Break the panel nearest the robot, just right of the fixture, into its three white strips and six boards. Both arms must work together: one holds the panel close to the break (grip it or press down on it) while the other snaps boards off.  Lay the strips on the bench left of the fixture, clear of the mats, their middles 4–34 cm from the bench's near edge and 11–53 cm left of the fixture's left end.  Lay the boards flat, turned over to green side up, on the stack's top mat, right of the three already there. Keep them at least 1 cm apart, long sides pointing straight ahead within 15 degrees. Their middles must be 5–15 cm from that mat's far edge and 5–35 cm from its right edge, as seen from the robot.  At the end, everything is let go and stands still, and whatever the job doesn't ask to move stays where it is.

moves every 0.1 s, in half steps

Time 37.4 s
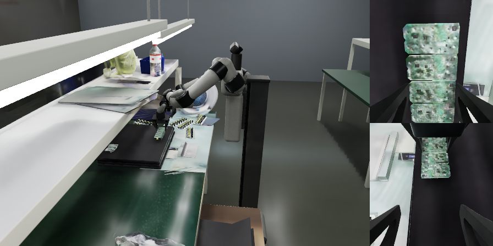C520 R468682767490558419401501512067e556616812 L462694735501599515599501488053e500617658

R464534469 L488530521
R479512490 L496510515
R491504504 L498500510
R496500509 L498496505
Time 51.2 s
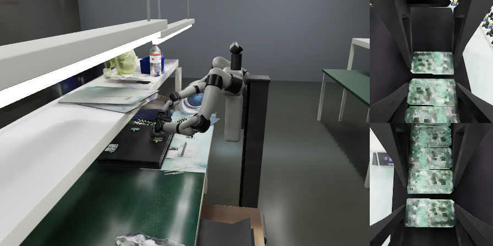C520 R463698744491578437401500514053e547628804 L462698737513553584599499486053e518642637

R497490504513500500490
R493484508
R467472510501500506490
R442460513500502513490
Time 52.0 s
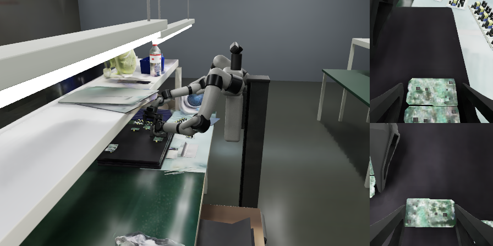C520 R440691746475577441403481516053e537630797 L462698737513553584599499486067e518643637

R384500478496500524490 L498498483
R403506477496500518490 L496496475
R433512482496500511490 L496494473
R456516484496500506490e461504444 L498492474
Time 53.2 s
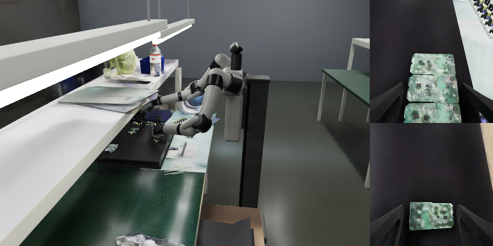C520 R416696743464571439407468517059e520634776 L461699728512554583599499486067e520641633

R500488504 L502492504
R501478506 L501496502
R520466508498500496509
R538462510494500492509
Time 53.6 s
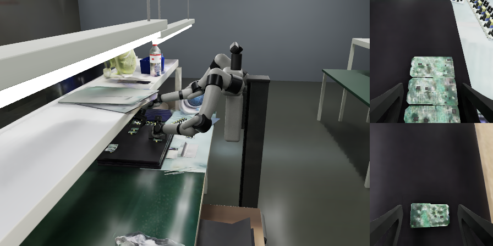C520 R418690743465570438407468517064e524634781 L461698729512553584599499486067e520641633

R574474501487496484506
R607500496484496477500
R633520485479494470500
R640524484476494470500
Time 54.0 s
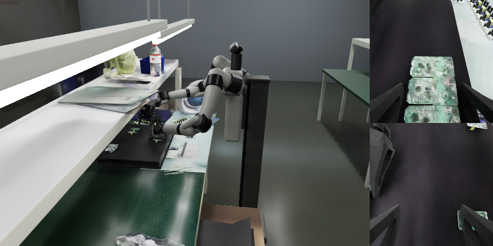C520 R438686739477565427403484516067e536635793 L461698729512553584599499486067e520641633

R627528486479494472500
R614530483483494475500
R584536489489498483500e550516520
R562540494496500491500e541520511
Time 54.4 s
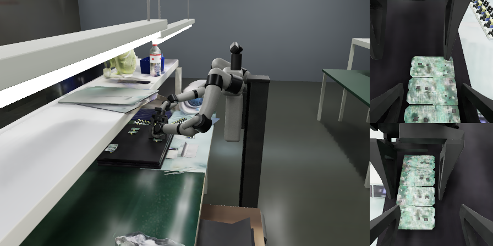C520 R458692734489559420401499513067e547637800 L461698729512553584599499486067e520641633

R539536498
R520522504
R506510504
hold
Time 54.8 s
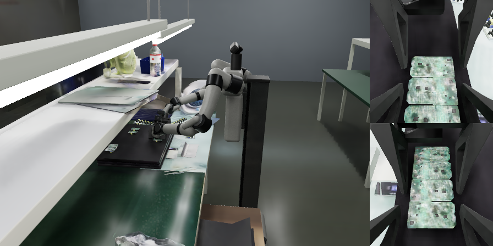C520 R462696734490559420401501514067e550639800 L461698729512553584599499486067e520641633

hold
hold
R499504503501500502496 L500500500500500500496
R499508503 L499500498
R499512503 L499500498500502500500
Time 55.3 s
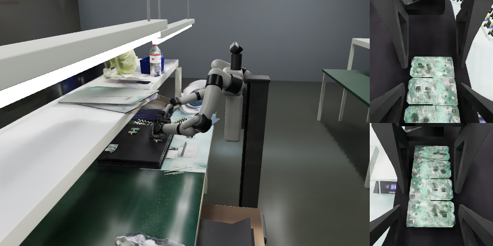C520 R462696735489559420401500513064e550639800 L461698729513553584599499486064e520641633

R501516502 L498500496
R501508497 L499500498
R498504496
R498500496500502500460 L499502498500500500460
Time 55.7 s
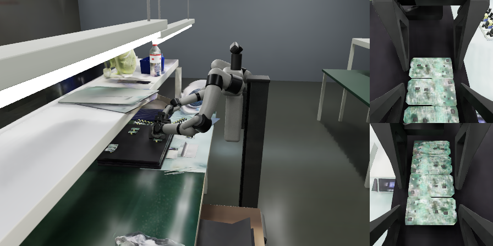C520 R462698735489559420401500514064e550640800 L461698729513553584599499485063e520641633

R499500498500502500460 L499502498500500500460
R499500498500502500460 L499502498498500501460
R500500500500500500460 L502504499497500499460
R500500500500500500460 L502504499499500498460
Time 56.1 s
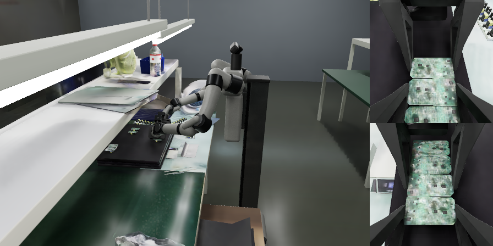C520 R462698735489559420401500514053e550640799 L461698729513553584599500485053e520641633

R501500502510500497490
R501498502522500496490 L502504499
R499496507531500496490
R499494507531500496490
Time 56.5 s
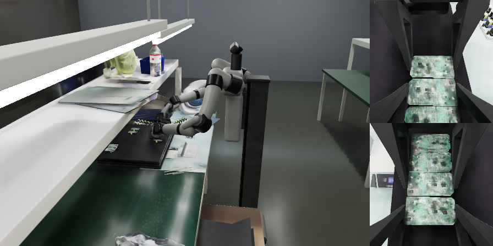C520 R462698735490571430401501515053e548636800 L461698729513553584599499485053e520641633

R499494507528500497490
R499494507526500498490
R496490506515500499490
R491484509
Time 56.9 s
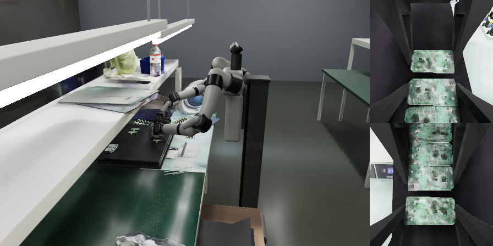C520 R462697736491580440401500515053e545632801 L461698728513553584599499485053e520641633

R463472512499500507490
R440462510497500513490
R400458501496500520490 L500500500500500500516
R377462486496498527490 L500500500500500500516
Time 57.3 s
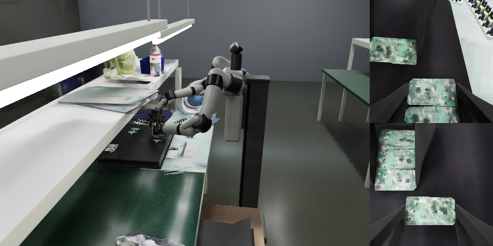C520 R451693739484579440402493516053e542632799 L461698728513553584599499485053e520641633

R366476469494500528490 L500500496500500500514
R365486458493500526490 L498500492
R385500457495498521490 L498500483
R403504459496498518490 L496498475
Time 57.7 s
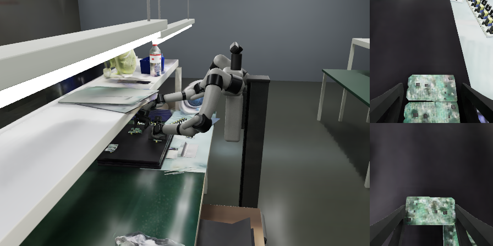C520 R426692734471573438404477517053e527636783 L461698727513553584599499485067e520640632

R433512469496500511490 L494498470
R457516477 L491496469
R476512483 L497498477
R483504488 L498498483
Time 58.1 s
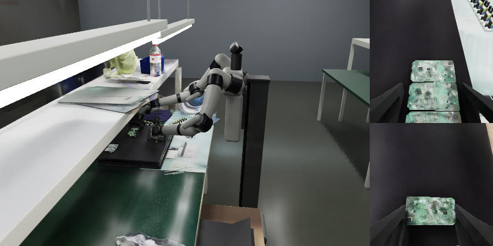C520 R416697731468571437405473518053e518634770 L460698722513554583599499485067e521639630

R489500492501498502514 L500498491
R496500496501498502507 L498498496
R499500498500500500506
hold
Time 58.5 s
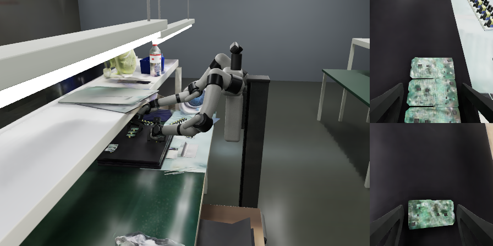C520 R415697730468571437405472517059e517634769 L460698721513554583599499485067e521638629

hold
hold
R501488502
R503478505
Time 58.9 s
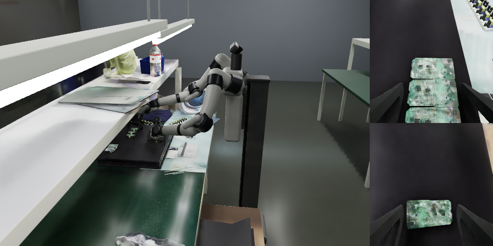C520 R415695730467571437406472517059e518634770 L460698721513553584599499485067e521638629

R521466510497498499509
R538464514496498493509
R577480511490498485506
R609502508485496479500e578538575
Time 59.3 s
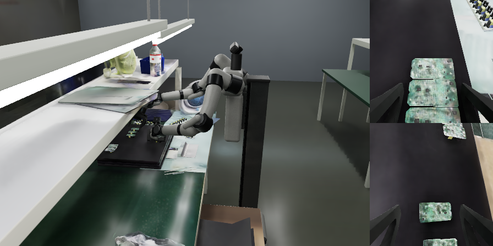C520 R423685730470567433405475517067e526635781 L460698721513553584599499485067e521639629

R637524501481494471500e589542572
R647532498478494469500
R631530499482494473500
R618532495485494479500
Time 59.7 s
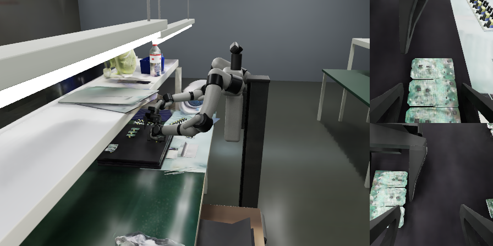C520 R448688728483561422401493516067e541641793 L460698721513553584599499485067e521639629

R589540496490496485500
R566546498496498491500
R539536498
R526522494
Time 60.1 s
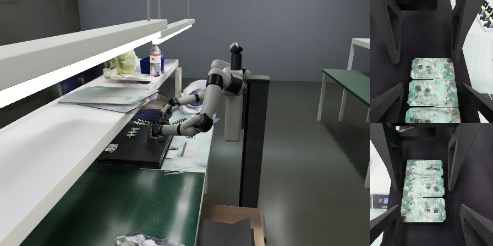C520 R459695728488560421401499515067e549643796 L460698721513553584599499485067e521639629

R512510496
R507504496
R505502497
R505502497
R505502497
R505502497
R504502498
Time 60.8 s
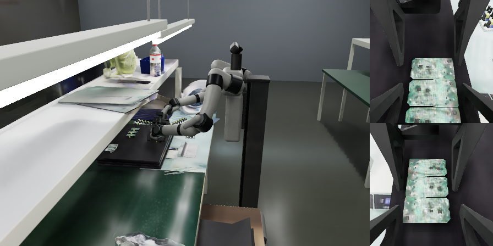C520 R460696728488559420401500515067e549643796 L460698721513553584599499485067e521639629

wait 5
R503504496502500499496 L501502497500500500496
R504510496 L500504496
R504512494 L500504496
R502512495 L499506494
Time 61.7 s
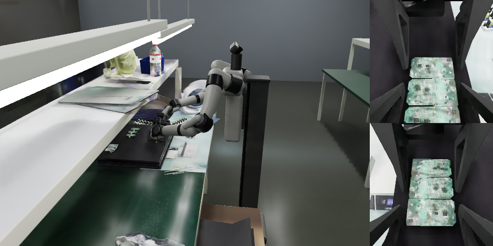C520 R461697727489559420401500514064e549644796 L460698721514553584599499485063e521639629

R501510497 L500504496
R498504496 L500502496
R496500500500500500460 L499502498498500501460
R497500499498500501460 L499500498498500501460
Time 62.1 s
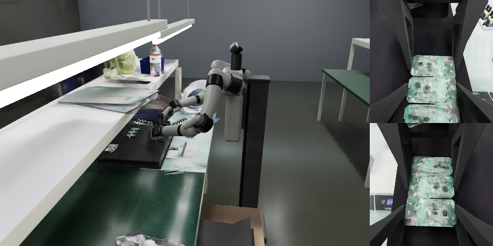C520 R461698726488559420401500515053e550644796 L460698720514553584599499485053e521639629

R497500499500500500460 L499500498500500500460
R497500499500500500460 L499500498500500500460
R497500499500500500460 L497500499499500503460
R498498501513500498490
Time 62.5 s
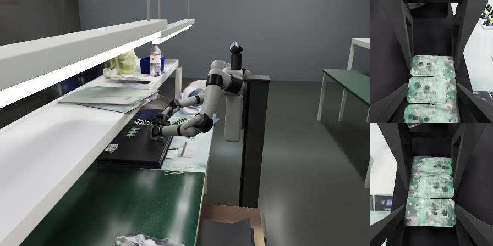C520 R461698726488560421401500515053e549644796 L460699720514553584599499485053e521639629

R499498503523500497490
R502496504530500496490
R501494506530500496490
R501496506529500495490
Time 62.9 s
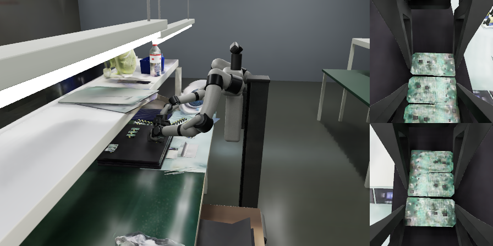C520 R461698727490574434401500515053e546640797 L460699720514553584599499485053e521639629

R501496506525500496490
R496488506513500500490
R492482506
R464470509501500506490
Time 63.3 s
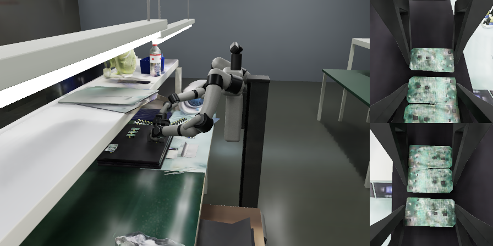C520 R461697727491579440401500515053e544637797 L460699720513553584599499485053e521639629

R438460511499500512490
R395456496497500521490 L500500500499500498516
R370458482496500529490 L500500500499500498516
R363474459494500528490 L501500497500500500514
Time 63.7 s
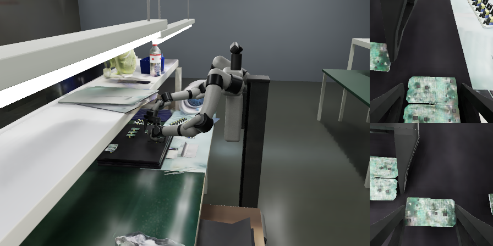C520 R444692728481577440402488516053e536637791 L460699720513553584599499485065e521639629

R362482448494500528490 L500500491
R382496447496500522490 L497500481
R399500450496500518490 L496498473
R430508463496500511490 L492494470
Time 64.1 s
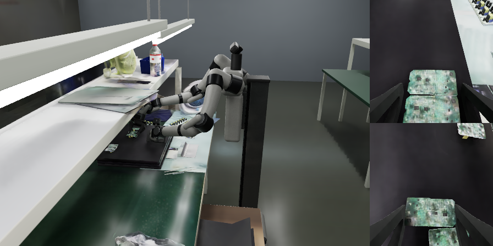C520 R419694720469572438405474517053e521637771 L459698717513554583599500484067e522638628

R455512473496500506490 L494496470
R473510482 L497498477
R481506489 L497500481
R488500495501500502514 L499502489
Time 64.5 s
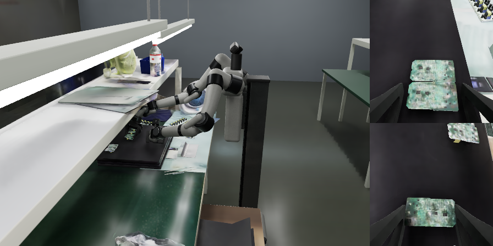C520 R414696717468571437405473517053e515634762 L459698714513554583599500484067e522637626

R495498498501500502507 L499500494
R496496502501500502506 L500500496
R496496502 L500500496
R496496502
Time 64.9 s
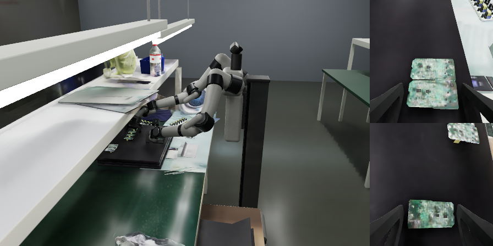C520 R413697717468571437405473517060e515633761 L459698713513554583599500484067e522637626

R496496502
R498488505
R502478508
R521466514496500497508
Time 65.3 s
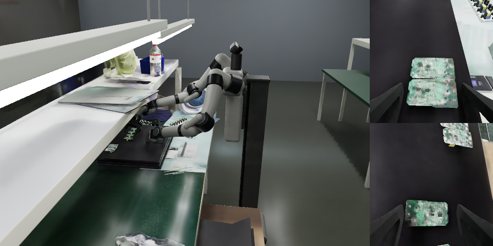C520 R413692717467570437406471517061e517634765 L459698713513553584599500484067e522637626

R538462517494500492508
R580482521489498483506
R611504521485498479500e577548582
R638524516482494473500e591552580
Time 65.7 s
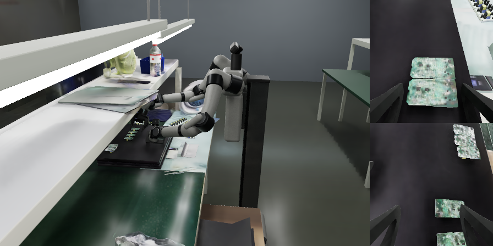C520 R425685718472567431404477517067e525639778 L459698713513553584599500485067e522637626

R646532514479494468500
R631532513482496473500
R619530505485496479500
R590540502490498485500
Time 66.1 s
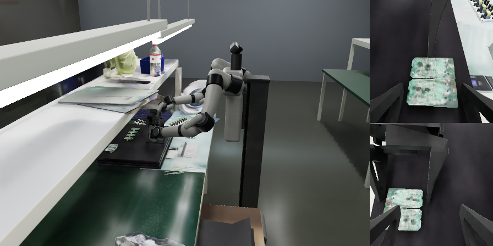C520 R452690719486560421401496515067e542645790 L459698713513553584599500485067e522637626

R564546502495500489500
R539534498497500495500
R526520494
R512508496
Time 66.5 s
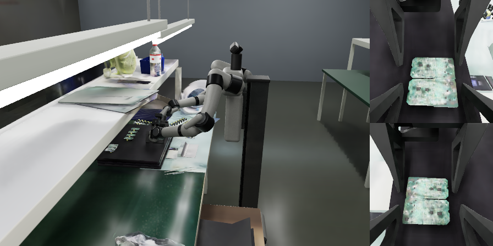C520 R459696719487559421401499515067e547647792 L459698713513553584599500485067e522637626

R506504499
R506502499
R506502499
R504502498
